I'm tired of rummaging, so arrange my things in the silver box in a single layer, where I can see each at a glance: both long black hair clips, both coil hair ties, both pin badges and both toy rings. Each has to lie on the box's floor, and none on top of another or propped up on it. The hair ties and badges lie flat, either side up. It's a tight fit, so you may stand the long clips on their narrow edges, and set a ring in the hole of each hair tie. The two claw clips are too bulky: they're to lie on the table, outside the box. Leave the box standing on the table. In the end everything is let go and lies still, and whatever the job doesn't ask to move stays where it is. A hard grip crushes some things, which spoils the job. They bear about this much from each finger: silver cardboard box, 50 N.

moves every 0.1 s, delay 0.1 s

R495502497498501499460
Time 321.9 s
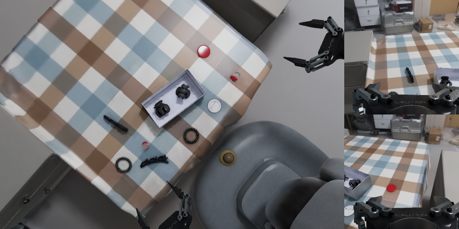C587 R574689311426558534542501591101e688605232 L483685212443555562575502567101e576613096

R489504494496501499460
R475505488493503499469
R468509485491504497488
R454510477488505497500
R448512475485507496500
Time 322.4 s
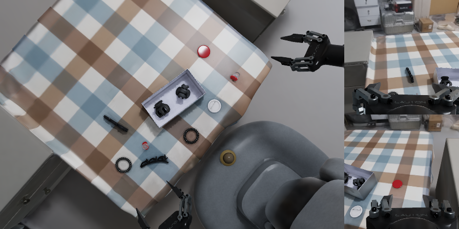C587 R564696305433568530550511586061e682613235 L483685212443555562575502567101e576613096

R441512472484508495500
R441512474485508495500e460543525
R439511472486509495500e468529561
R444517472486508492500
R443518470486508492500
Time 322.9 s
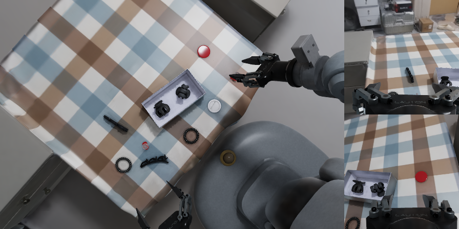C587 R537704291447583519567527570061e661633245 L483685212443555562575502567101e576613096

R443517473487508492500e434533526
R443517473487509492500e427532508
R443517474488510492500
R445518473488511492500
R448519473488511491500e425511496
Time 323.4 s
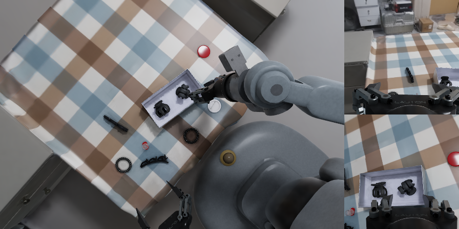C587 R509713277463593507582529549061e627647252 L483685212443555562575502567101e576613096

R456516478490510492500e438503509
R463513484493507493500
R475510488495505494500
R483507491496504496500e476496514
R493504497498502498500e491497516
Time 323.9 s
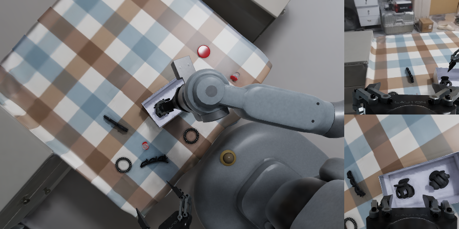C587 R492719267474596497591526533061e603649251 L483685212443555562575502567101e576613096

R499502503
hold
hold
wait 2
R500500500500497500500
R501500500500494500500
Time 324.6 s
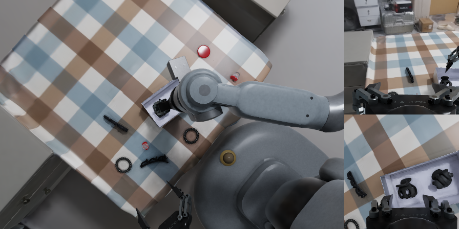C587 R492720268475597497590524535061e601647257 L483685212443555562575502567101e576613096

R502501500500490500500e504494529
R502501500500486500500e504491538
R502501504501488500500
R500500501500492500500
R500503499500496500500e500492522
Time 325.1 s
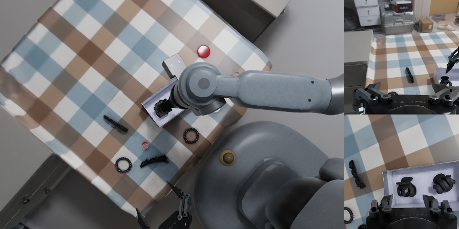C587 R493720268476597493583525550061e602645267 L483685212443555562575502567101e576613096

R499506500e499491526
R499513502
R496519499
R496522498e491493512
R496522498e490491516
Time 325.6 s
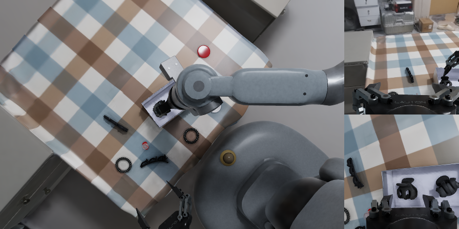C587 R491727266475596492582526551061e600642273 L483685212443555562575502567101e576613096

R498519502
R498518501
R498513499e491493511
R498509499e492491515
R500505503
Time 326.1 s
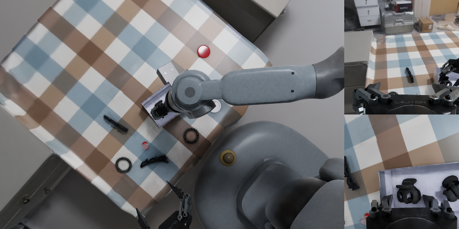C587 R489734266475597493582525551061e596640278 L483685212443555562575502567101e576613096

R500503501
R501502500500499500460
R500501500500499500460e496493512
R500500500500500500460e496493512
R500500503500500500460
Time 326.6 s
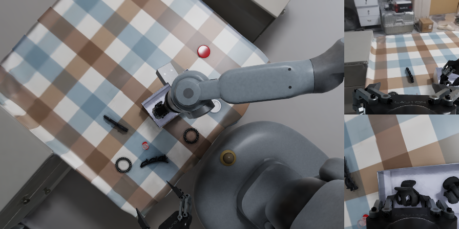C587 R489735267475597493582525551048e595638281 L483685212443555562575502567101e576613096

R501500500499500500460
R501501499500500500460
hold
hold
hold
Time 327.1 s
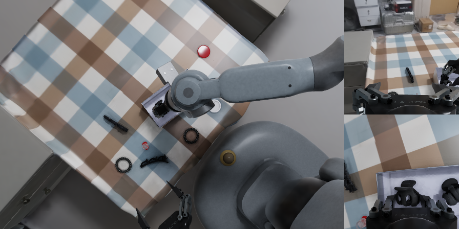C587 R489735267475597493582525552048e595637282 L483685212443555562575502567101e576613096

R500494500
R500488500
R498475500
R497465501e503492514
R493452504e501489517
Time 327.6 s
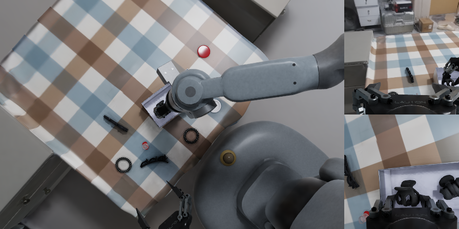C587 R490727266477597492583524551048e595635284 L483685212443555562575502567101e576613096

R492445507
R479451520
R468462535500501502490
R466490545
R467512544501502500490e466481509
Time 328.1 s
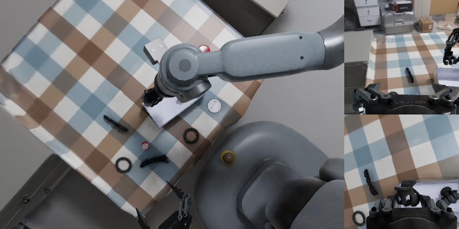C587 R480708277474596492582526552048e590630290 L483685212443555562575502567101e576613096

R480537533501503498490e471486503
R488549524
R499550511
R502543507500502498490
R502529504
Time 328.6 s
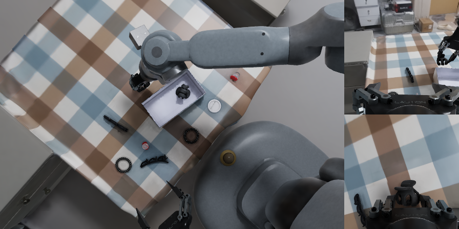C587 R473729286475597493583525549048e578626289 L483685212443555562575502567101e576613096

R503520503e491495501
R501512502e493493505
R500507504
R498503502501500500518
R499501501500500500518
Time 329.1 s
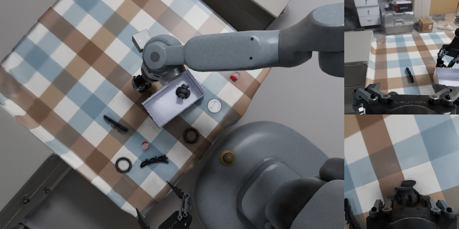C587 R474735287476597493584524549049e575625288 L483685212443555562575502567101e576613096

R499500501500500501515
R499499501500500501505e499496505
Re498496504
R499499503
hold
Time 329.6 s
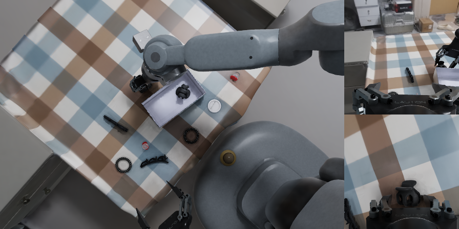C587 R473735287476597493584525549064e574624289 L483685212443555562575502567101e576613096

hold
hold
hold
hold
R502496501
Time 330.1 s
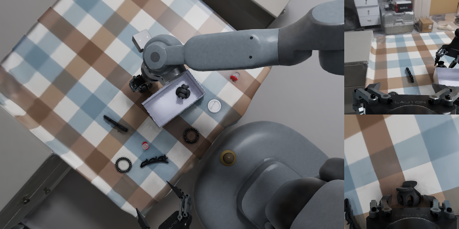C587 R473735287475597493584525549064e575624290 L483685212443555562575502567101e576613096

R503491501
R502488500
R501486499
R502485500e505492512
R502485500e505491513
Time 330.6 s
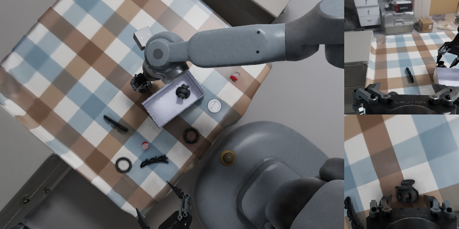C587 R475730287475597492584525548064e578623293 L483685212443555562575502567101e576613096

R506480501501502499500
R509476498500504498500
R516474495497514496500
R523476494496523493500
R531483489496527492482
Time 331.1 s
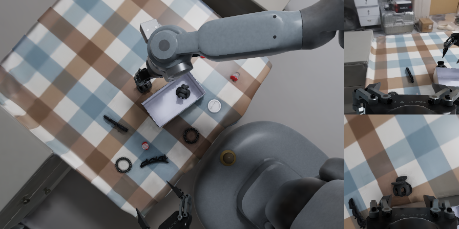C587 R483719288482598496594518529064e584622297 L483685212443555562575502567101e576613096

R535488486497529492482
R538495486497529491487
R537498486498529492500
R532502488499525493500
R527505489499520494500
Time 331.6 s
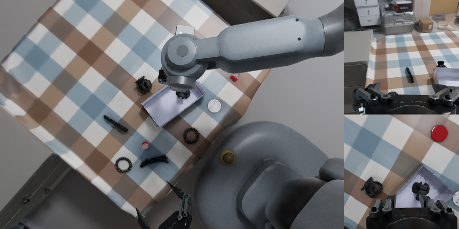C587 R501716283496600499597503476046e592626296 L483685212443555562575502567101e576613096

R516507494500514496500e504500501
R508508497500509498500e500497503
R503505500501504499500
R502502501
hold
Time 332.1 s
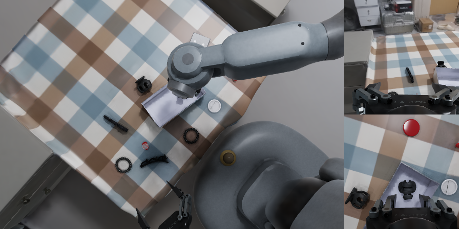C587 R506719282500600499592500462046e594627295 L483685212443555562575502567101e576613096

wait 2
R500505501
R501511501501499500500
R502519499
R503525497
R503523498
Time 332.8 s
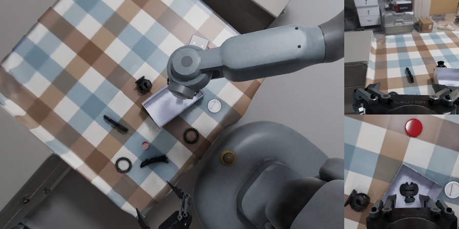C587 R505725282499600501593501462046e593628294 L483685212443555562575502567101e576613096

R503520499
R502514498
R502511498
R502507498
R502505497e498497503
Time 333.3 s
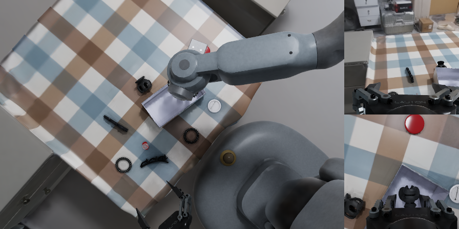C587 R506731283500600501593501462046e592630292 L483685212443555562575502567101e576613096

R501503497499500500460e498496504
R501501502501500500460
R501500502501501500465
R501500500500500500469
R500500499499500500469
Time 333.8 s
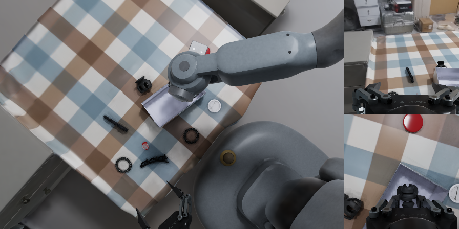C587 R506732282500600501592501462032e592629293 L483685212443555562575502567101e576613096

R500500499500500500469
hold
hold
hold
R500494499
R500487499
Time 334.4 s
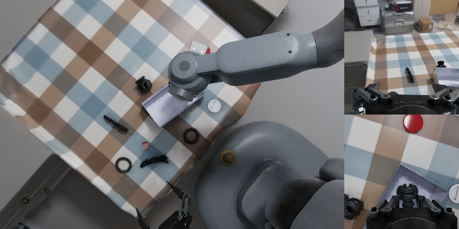C587 R506731282500600500592500462032e592628294 L483685212443555562575502567101e576613096

R499473501
R498463502
R496450502
R497441501
R488448517
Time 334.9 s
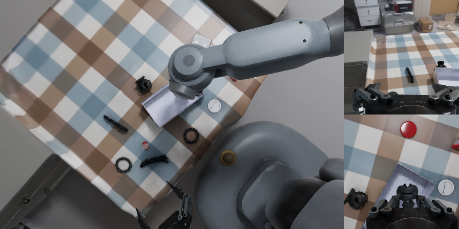C587 R507712281501600500592499462032e593623299 L483685212443555562575502567101e576613096

R481461532
R479494546
R478521551e480491501
R485542543e478499492
R489549538
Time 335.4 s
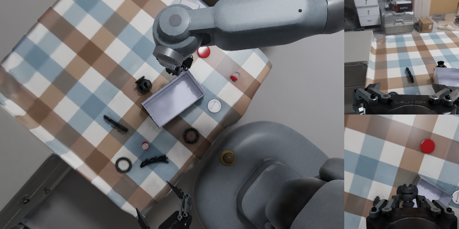C587 R496711300498600501593502463032e587618302 L483685212443555562575502567101e576613096

R496549522
R501545512
R503532505
R504522503
R503513502
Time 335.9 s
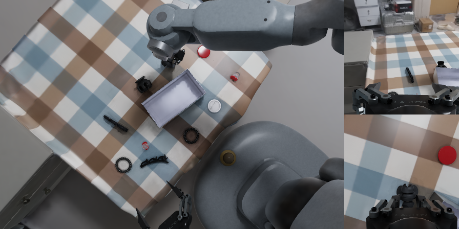C587 R494729306499600501593501462032e579621296 L483685212443555562575502567101e576613096

R502510501
R501506500500500499518
R502504500500500499518
R502502501500500500515
R501501501500500500505
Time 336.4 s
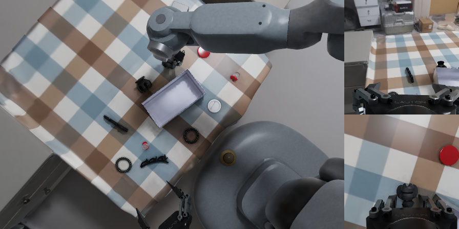C587 R494732306500600500592500462047e578622294 L483685212443555562575502567101e576613096

hold
hold
hold
R501496500
R501491500
R499487501
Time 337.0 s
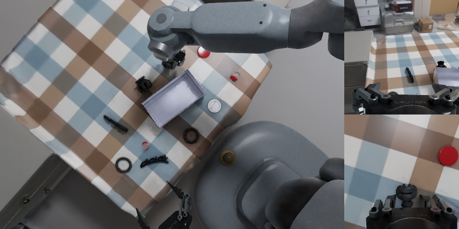C587 R495730306501600500592500462048e579621295 L483685212443555562575502567101e576613096

R498485501
R497482501
R497482501
R505479500499501500500
R514476498498502499500
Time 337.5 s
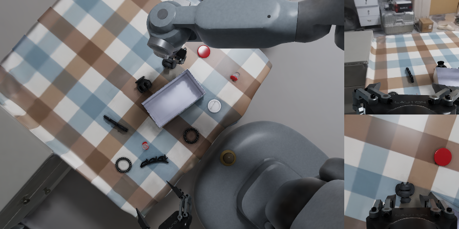C587 R497723306501600500592499462048e583620298 L483685212443555562575502567101e576613096

R532487495496504497485
R547500490493506494484
R560512488492508492489
R560513489492508492500e538511499
R560514488492508491500e536511497
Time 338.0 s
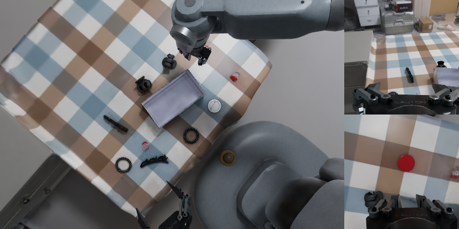C587 R521723302512599488586484452033e597621303 L483685212443555562575502567101e576613096

R559514488492508491500
R551511491494507492500
R543509493495506494500
R528506494496504496500
R520504497498503497500
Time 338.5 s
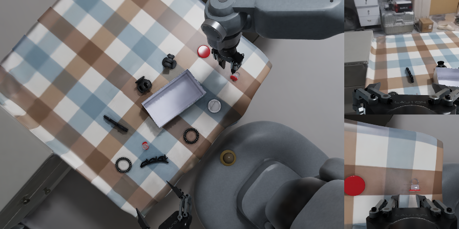C587 R546729298523594476578467446033e610623302 L483685212443555562575502567101e576613096

R507501499
R503500500
hold
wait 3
R501506498503500498500
R503513496506500495500
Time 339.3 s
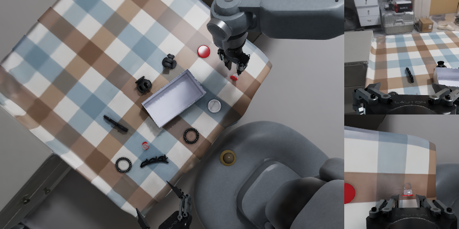C587 R548730298524594476576467444033e612624302 L483685212443555562575502567101e576613096

R504517492504499496500
R504516495
R506513499
R505510498
R502506498
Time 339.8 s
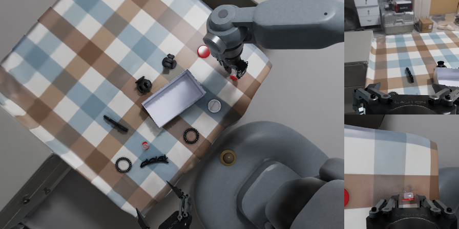C587 R549736295527594480575466443033e610626299 L483685212443555562575502567101e576613096

R501504499
R501502500500500500466
R501502500500500500466
R501501500500499500478
R501501500500499500483
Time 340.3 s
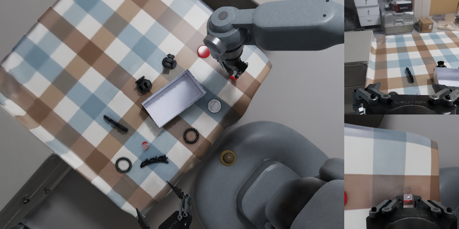C587 R550737295527594480575466443018e610626299 L483685212443555562575502567101e576613096

R501501500500500500483
R501501500500500500483
R501494500
R500488500
R495483499500493502490
R488482500500486505490
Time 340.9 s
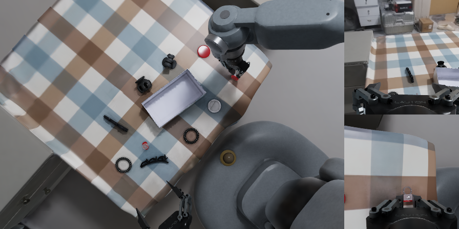C587 R550734295528594481577466446018e611625300 L483685212443555562575502567101e576613096

R482483499500477508490
R481484499500472508490
R478485497500469508490
R476486499501469508490
R476487499502469507490
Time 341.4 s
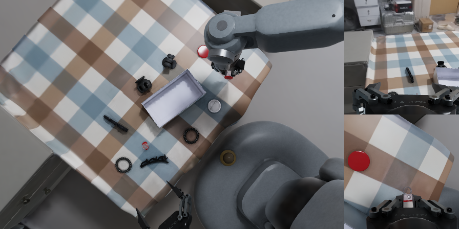C587 R541727294521597493597478490018e609621304 L483685212443555562575502567101e576613096

R476488498502468505490e484485512
R475488497502468504490e479483512
R474488499503468504490
R475489499504468503490
R476489497504468502490
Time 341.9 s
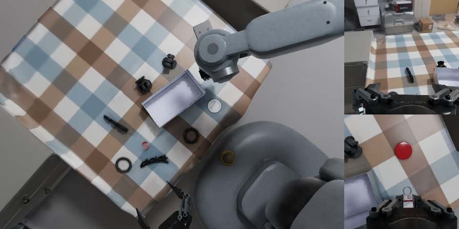C587 R528722294514599509585484550018e599614309 L483685212443555562575502567101e576613096

R475489496504468501490
R475489498505468500490e473482507
R475489497505468498490e468479507
R475488500506468498490
R475490500506469497490
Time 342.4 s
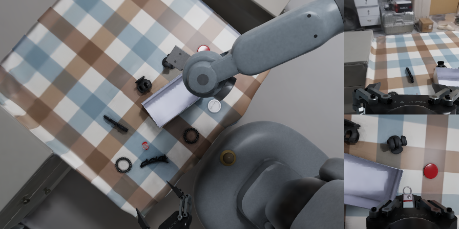C587 R518718292507597522547477585018e587607310 L483685212443555562575502567101e576613096

R477492499507470496490
R478496499506475497490e459469500
R483499501505479496490e453457500
R489498508506485497490
R493500507505490498490
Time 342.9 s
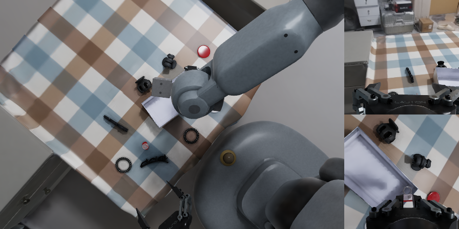C587 R509717291501595533507467594018e572597309 L483685212443555562575502567101e576613096

R498502503502495499490e488490498
R497499503
R498497503
R498498501
R498498500
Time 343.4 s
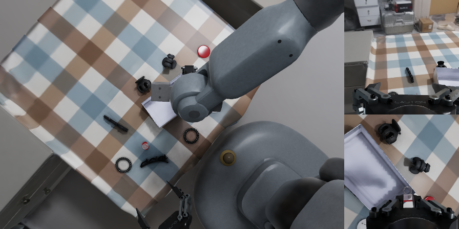C587 R509718292501594534502466594018e568594308 L483685212443555562575502567101e576613096

R498499500
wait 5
R500503499500503500490
R500507498500505500490
R500517499500504499490e486500491
R501524499e484501488
